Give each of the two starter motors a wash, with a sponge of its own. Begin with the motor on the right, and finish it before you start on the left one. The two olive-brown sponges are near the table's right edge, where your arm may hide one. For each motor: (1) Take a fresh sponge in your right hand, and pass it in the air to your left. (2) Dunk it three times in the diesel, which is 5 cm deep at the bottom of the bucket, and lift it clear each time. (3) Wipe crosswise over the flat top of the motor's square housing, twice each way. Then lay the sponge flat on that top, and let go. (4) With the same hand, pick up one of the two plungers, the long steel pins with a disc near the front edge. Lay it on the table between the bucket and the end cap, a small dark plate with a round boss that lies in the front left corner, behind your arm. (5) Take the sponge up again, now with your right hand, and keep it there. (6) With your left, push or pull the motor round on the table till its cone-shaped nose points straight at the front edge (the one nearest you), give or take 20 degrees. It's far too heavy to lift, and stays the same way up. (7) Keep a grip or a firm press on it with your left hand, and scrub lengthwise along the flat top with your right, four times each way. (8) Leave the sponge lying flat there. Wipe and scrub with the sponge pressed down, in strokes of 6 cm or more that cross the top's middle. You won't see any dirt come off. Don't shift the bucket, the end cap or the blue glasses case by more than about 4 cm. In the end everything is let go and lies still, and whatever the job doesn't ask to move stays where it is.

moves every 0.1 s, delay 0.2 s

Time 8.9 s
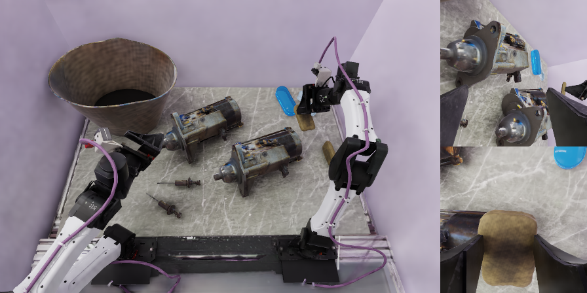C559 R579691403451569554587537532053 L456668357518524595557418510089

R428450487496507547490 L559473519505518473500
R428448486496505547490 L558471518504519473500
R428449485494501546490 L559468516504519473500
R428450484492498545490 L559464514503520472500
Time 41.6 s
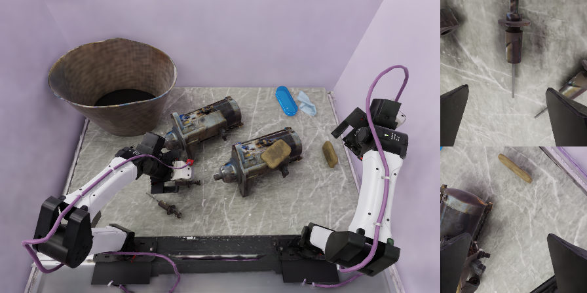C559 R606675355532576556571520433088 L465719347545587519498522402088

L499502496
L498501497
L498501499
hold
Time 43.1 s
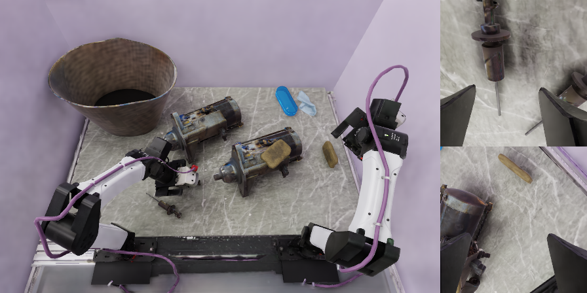C559 R606675355532576556571520433088 L468729344544589509493514401068

L511508515506498499488
L508505514506498499494
L504501512506497500494
L503500510505498500500
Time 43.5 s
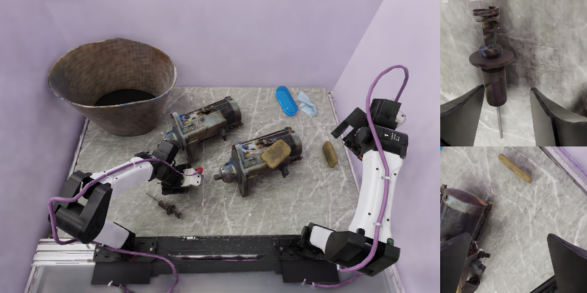C559 R606675355532576556571520433088 L472734346545589509493514401051

L502499508504498501500
L501499508504498501500
L501499507503498501500
L501499507503498501500
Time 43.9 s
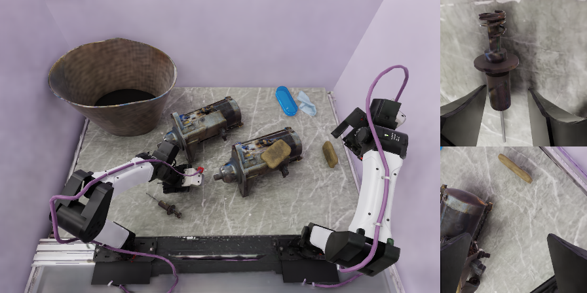C559 R606675355532576556571520433088 L473734347546588511493516401047

L500499506503498501500
L500499505
L500499503
hold
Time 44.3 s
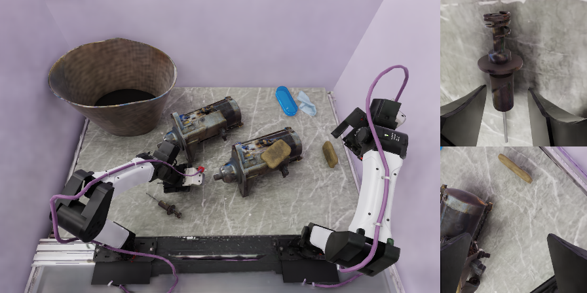C559 R606675355532576556571520433088 L473734348545588514495518402047

hold
hold
hold
hold
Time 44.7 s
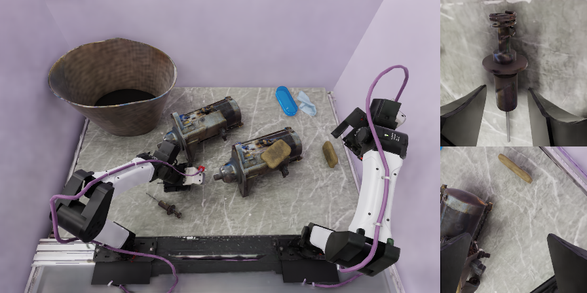C559 R606675355532576556571520433088 L473734348545588515495519402047

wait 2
L500499500500501500463
L500499500500501500463
L500499500500501500473
L501499500500500499488
L501499500500500499488
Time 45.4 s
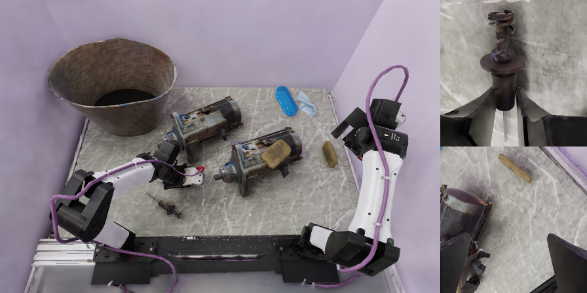C559 R606675355532576556571520433088 L473734348545588515495519402022

L501499500500500499488
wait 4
R498500499 L500496500
R497500499 L500492500
R493501499 L500482500
R490501498 L501471500
R483502497 L498460504
R480503495 L497451510503499498490
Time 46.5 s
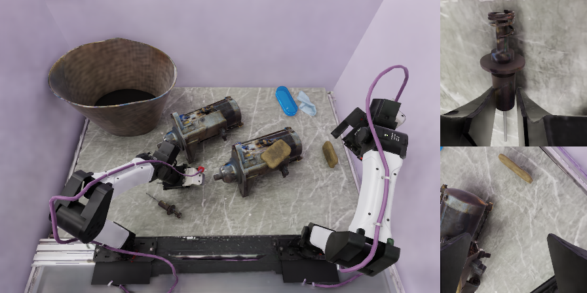C559 R605675355532576556571520433088 L472734347544589513495517402022

R475506493 L478457516503496498490
R473507491499503499500 L459467518502493499490
R469509490498504499500 L435481520500489499490
R468509489498505499500 L425488522500489499490
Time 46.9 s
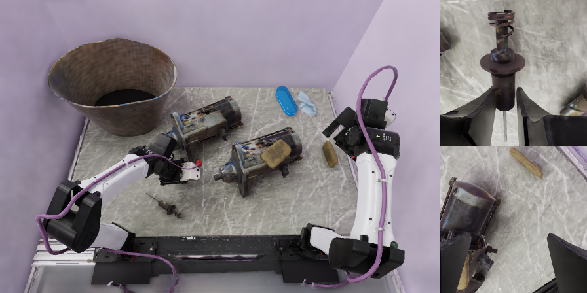C559 R598675356530575559573521435088 L469724349544588515497518402022

R468509488498506499500 L423489524501490498490
R469510488498507499500 L424489526503491498490
R470510488498508499500 L425491528503493498490
R471510488498508498500 L425495527502493498490
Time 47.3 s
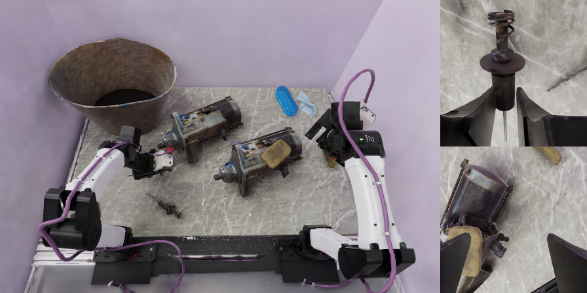C559 R583677355528575560575521438088 L440722356539589523519517403022

R471510489498508498500 L424495527502493498490
R472511490498508497500 L423494527503493498490
R472509491498508497500 L428499526503493498490
R473506492499508497500 L433505523503493497490
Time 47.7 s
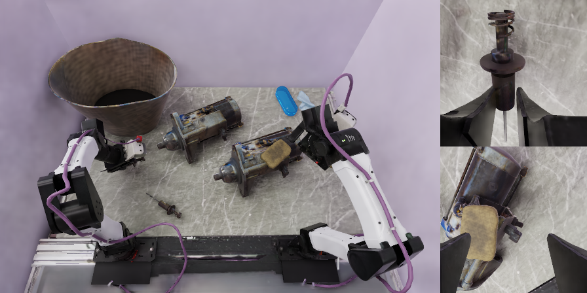C559 R570679353527576559575522438088 L414722365535589529532518407022

R473503493500508497500 L459522516502496497490
R473501494501508497500 L481535510502498497490
R473501493502508496500 L497530507502501497490
R473501493502507496500 L503523506503501497490
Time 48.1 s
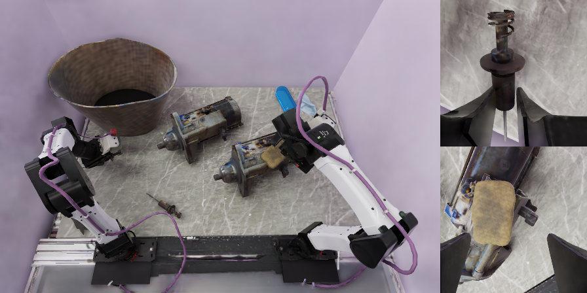C559 R559682352527577557574521437088 L397727369532589532540518410022

R481505497502507496500 L502511507503501498490
R490508502502506496500 L502505507504501498490
R504511507502506495500 L502502506503501498490
R511512509502504495500 L504502504502501497490
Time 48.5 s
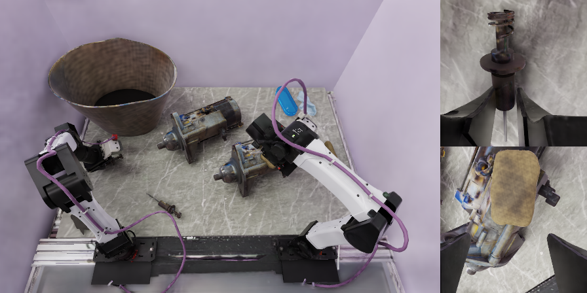C559 R547684351528577557573521435088 L396734369532589532540517410022

R512510508501503495500 L504502503501501497525
R511507506501502495500 L505502502501501497525
R509501504501501496500 L504502501500501497522
R508501502501500495500 L502503500
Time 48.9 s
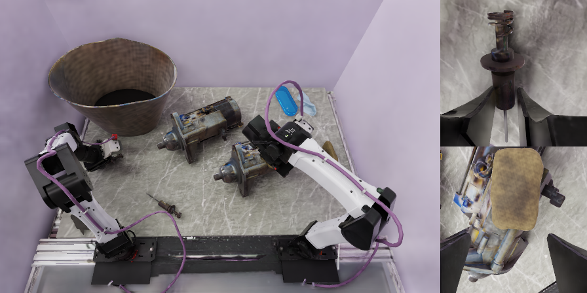C559 R547687353530577556571522432088 L397733370533588534540519410045

R509501500500500494500 L501503498
R509501500500500494500 L500502499
R509501499500500495500
R508502499499500495500 L498499500
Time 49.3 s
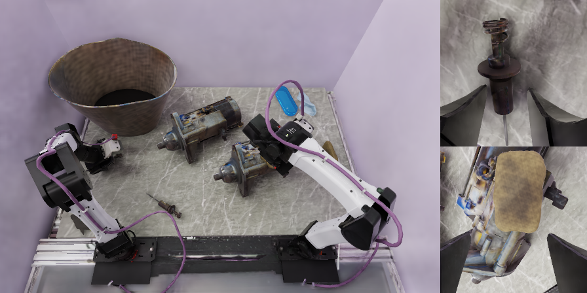C559 R547687354530577557570522433088 L397734371535587534540519410046

R506502498499501496500 L498498500
R504500498 L498498500
R502500498 L499498500
L499498500
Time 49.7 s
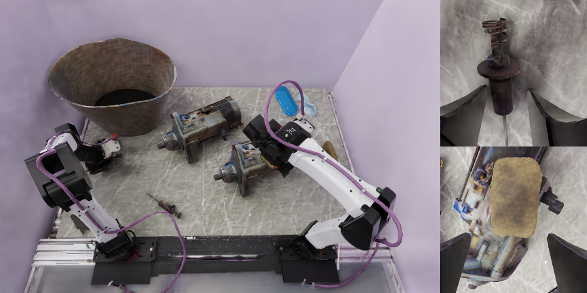C559 R549687354533575557571520433088 L397734371535587534540519410046

hold
hold
R498498500
R498498501
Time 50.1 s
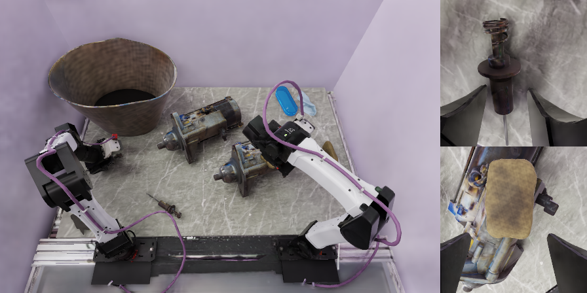C559 R550688353535575556572517432088 L397734371535587534540519410046

R498498501
R498498501
R498498501
R499498501
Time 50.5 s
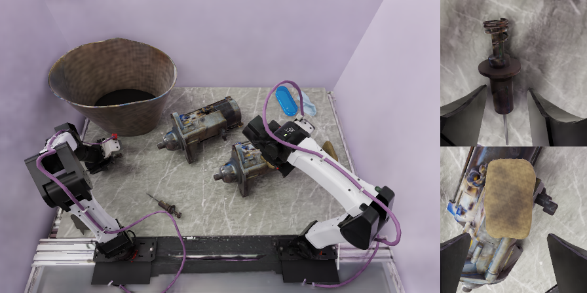C559 R550688353535575556571517432088 L397734371535587533540518410046

hold
hold
hold
R502501503 L498497499
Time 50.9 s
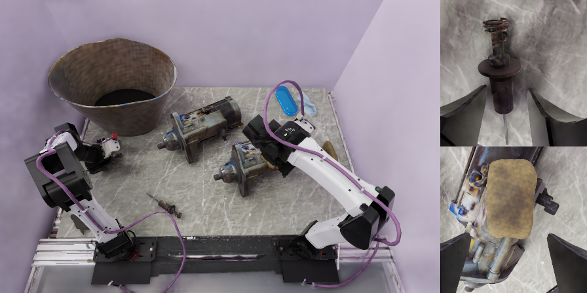C559 R550688353535575556571518432088 L397734371535588533540518410046

R506503507500502501500 L497494498
R512507513500504502500 L494486495
R518511520500506502500 L490478492
R515518518499504502500 L490467488
R508524514 L492458485501500499500
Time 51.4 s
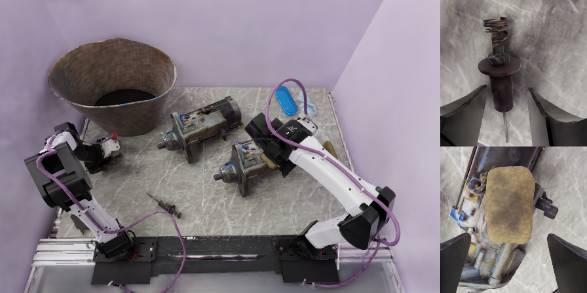C559 R552687356537575555568519429088 L397733370535588532539517410046

R499526508498498502500 L511449483499500497514
R494525506498497502500 L531445482497500494514
R492520504498497502500 L554443481495500490525
R493517503498497502500 L570442481493500486515
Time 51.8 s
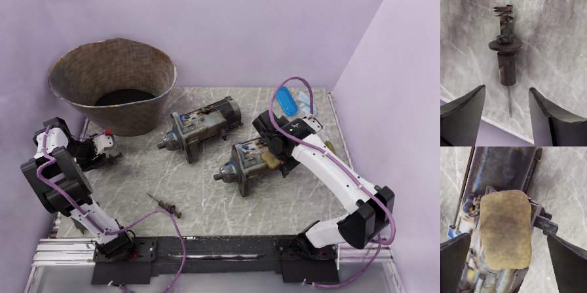C559 R557693360540574554564520425088 L396720368534588533539518410060

R494514502498497502500 L580445481490499484520
R495512500497497502500 L584448480488497482510
R496511499497497502500 L587456478486496482512
R496510499497497501500 L589461477484495482505
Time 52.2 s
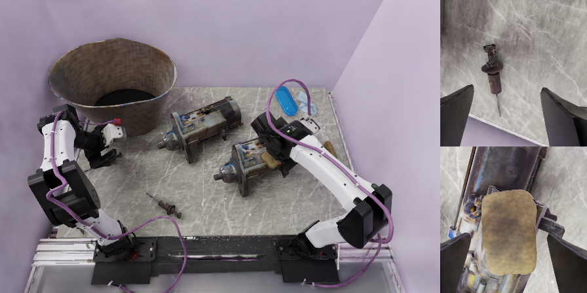C559 R556694361539574554564521426088 L413705365541587527536512408080

R497510498497497501500 L591467477482495482500
R497510498497497501500 L591470478481494482500
R498509498497497501500 L591477479480494483500
R498505499 L591482480479494485500
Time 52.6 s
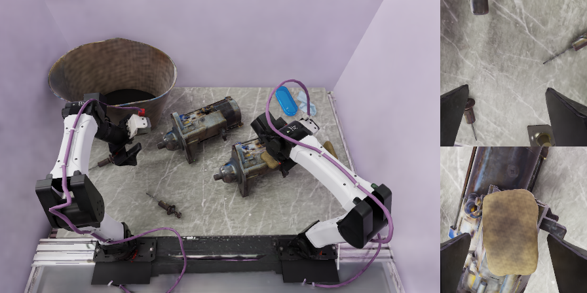C559 R556696361539575554564520426088 L442693360553584513534493406087

R498502500 L590493482478495487500
L590502486477495488500
L589515490476495489500
L590521493476496490500
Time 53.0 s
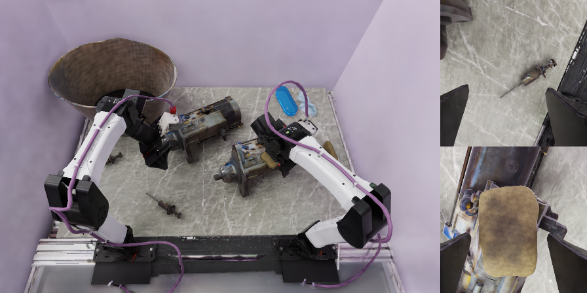C559 R555697361537576553566519427088 L469691352559580495531472409087

L580525495482495491500
L571528496488495491500
L547517500494495492500
L527510502496495493500
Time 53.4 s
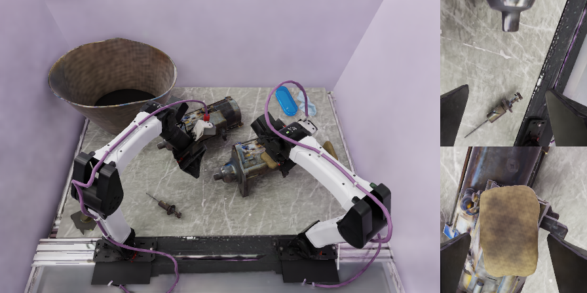C559 R555697361537576553566519427088 L493700348561576479531453417087

L514504505497496494500
L508503503498498495500
L506504501497499496500
L505504500497499496500
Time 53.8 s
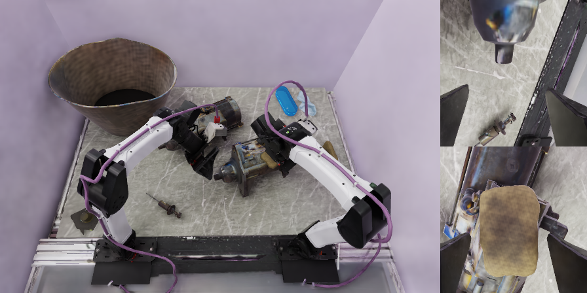C559 R555697361537576553566519427088 L498701349563575481532452418087

L503505499497500497500
L502504499
hold
hold
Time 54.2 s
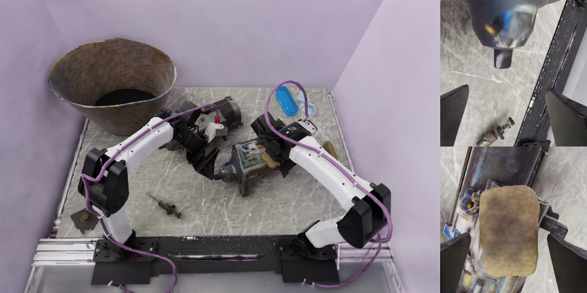C559 R555697361537576553566519427088 L499702349566573480531449420087

hold
hold
hold
R501499500500501500472 L501504500
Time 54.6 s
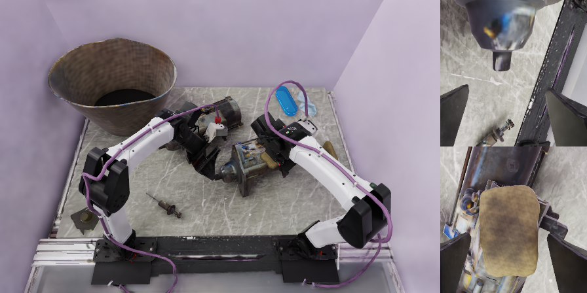C559 R555697361537576553566519427088 L500702349566572479530448420087

R501499500500501500472 L504507500
R501499500500501500460 L511516499501501500487
R501499500500500500474 L517523500501501500487
R501499500500500500479 L521525498501502500481
